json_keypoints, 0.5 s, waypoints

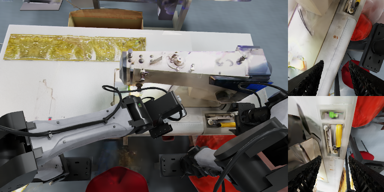R 151 -402 71, 15 11 -98, -99 1 -15, 69. L 151 -123 96, 17 -41 -89, -93 -36 -1, 63. Camera -2 -2 723, 36 -9 -93, -4 -100 9
{"right": {"points": [133.2, -414.4, 189.4, 195.0, -402.1, 78.0, 106.9, -401.2, 64.9]}, "left": {"points": [130.8, -73.6, 203.6, 112.1, -138.3, 96.0, 189.3, -108.5, 96.5]}}

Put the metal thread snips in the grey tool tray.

{"right": {"points": [131.7, -412.8, 191.4, 192.7, -404.0, 79.0, 103.3, -403.5, 66.7]}, "left": {"points": [130.8, -73.7, 203.6, 111.5, -138.4, 96.0, 189.8, -108.2, 96.4]}}
